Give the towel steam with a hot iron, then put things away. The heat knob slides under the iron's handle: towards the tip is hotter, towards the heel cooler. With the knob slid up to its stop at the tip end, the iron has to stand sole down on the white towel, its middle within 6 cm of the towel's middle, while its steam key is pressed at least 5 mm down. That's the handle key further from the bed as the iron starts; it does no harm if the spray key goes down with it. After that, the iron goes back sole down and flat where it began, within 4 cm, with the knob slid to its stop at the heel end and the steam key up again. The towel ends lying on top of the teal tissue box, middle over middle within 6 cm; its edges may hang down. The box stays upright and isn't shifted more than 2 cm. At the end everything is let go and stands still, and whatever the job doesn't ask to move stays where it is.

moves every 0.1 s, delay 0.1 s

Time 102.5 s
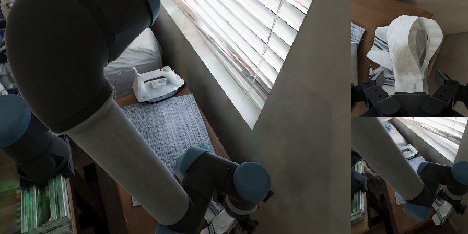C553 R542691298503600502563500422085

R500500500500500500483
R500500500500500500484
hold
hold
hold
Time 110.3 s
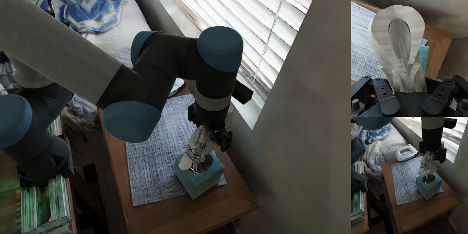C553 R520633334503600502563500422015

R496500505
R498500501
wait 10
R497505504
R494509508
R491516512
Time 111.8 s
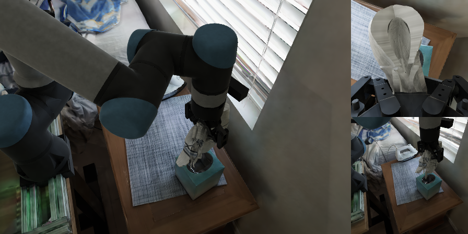C553 R518634336503600502563500422015

R489518513
R495521506
R503521497
R510520490
R510519488
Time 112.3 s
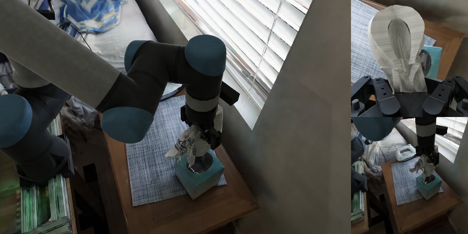C553 R517642339503600502563499422015

R510519488
R510520488
R508520490
R507519492
R505519494
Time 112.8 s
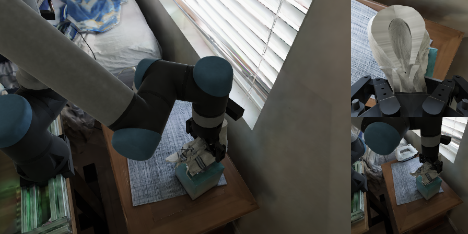C553 R520650334503600502563500422015

R504519496
R502519497
R502518497
R501514497
R501510498
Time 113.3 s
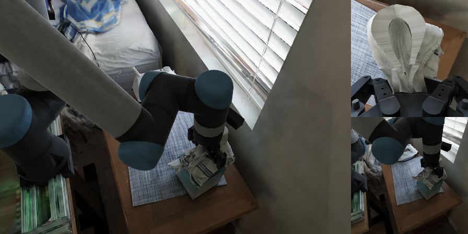C553 R522657333503600502563499422015

R500506499
R499505499
R499504499
R499504499
R500503500
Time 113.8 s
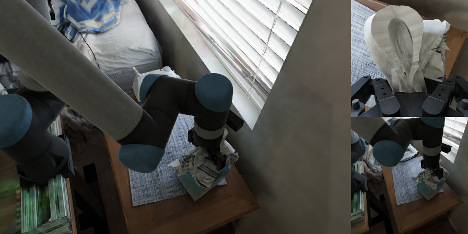C553 R522659332503600502563499422015

R500503500
R499503499
R499503499
R499503499
R500503500
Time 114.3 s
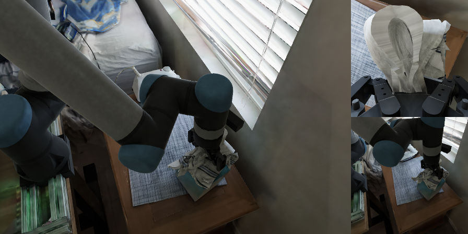C553 R522659332503600502563499422015

R500503500
R500503500
R500503500
R500503500
hold
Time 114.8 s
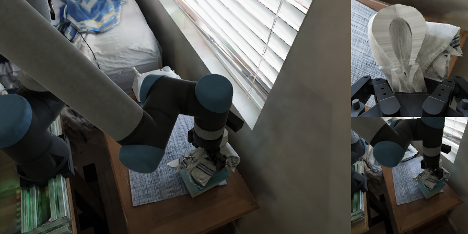C553 R522659332503600502563500422015

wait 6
R499499501
R498499502
R497499505
R496499507
R496499508
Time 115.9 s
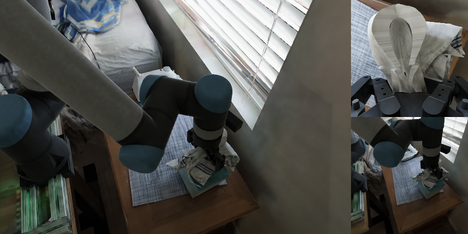C553 R521660333502600502563500422014

R496499507
R496498507
R495498508
R496498508
R496498507
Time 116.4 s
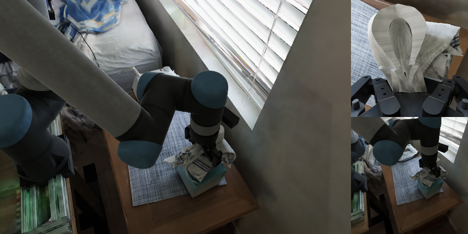C553 R519660336502600502563500422014

R497498505
R497498504
R499498502
R499498501
hold
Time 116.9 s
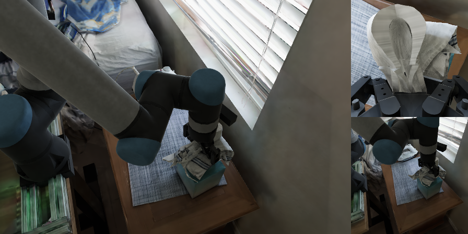C553 R519660338502600502563500422014

hold
hold
hold
hold
hold
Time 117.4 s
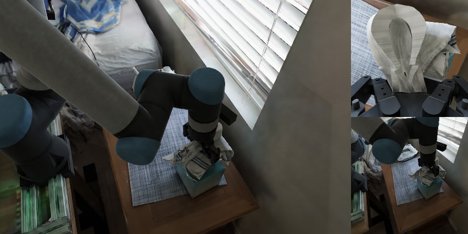C553 R519659338503600502563500422014

hold
R500497500
R500494500
R500489500
R501486500
R503488496
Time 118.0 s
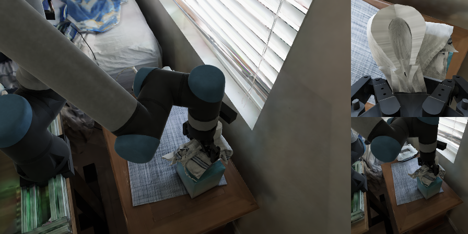C553 R518657338503600502563500422014

R506491493
R508496490
R508498489
R508501489
R508501489
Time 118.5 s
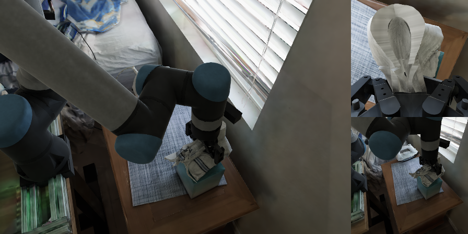C553 R520654335503600502563500422014

R506505492
R504508494
R502510497
R501510498
R500508499
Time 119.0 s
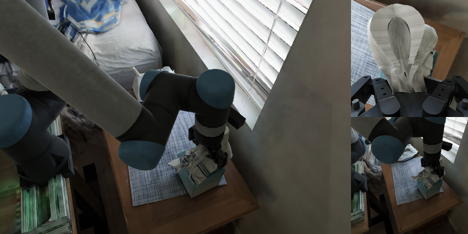C553 R522656332503600502563499422014

R500507499
R500504499
R500503499
R500503499
R500503499
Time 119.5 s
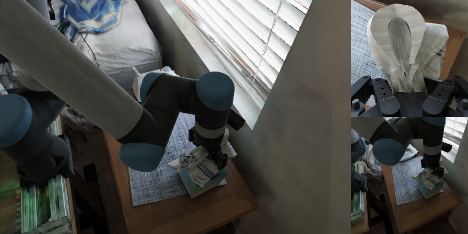C553 R522658332503600502563499422014

R500502499
hold
hold
hold
hold
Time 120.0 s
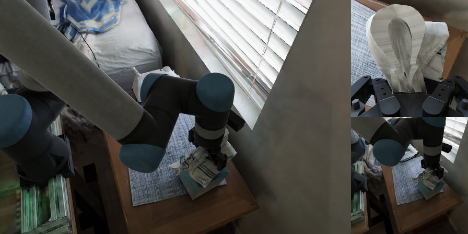C553 R522658332503600502563500422014

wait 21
R499499502
R497498504
R495496507
R494495508
R494492509
R494490509
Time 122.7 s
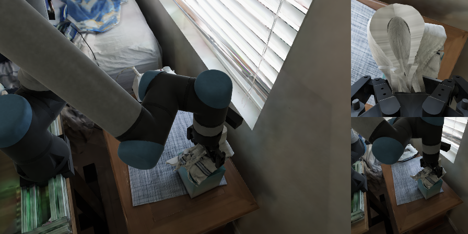C553 R521657334502600502563500422014

R496482506
R497477504
R499472502
R500473502
R501472501
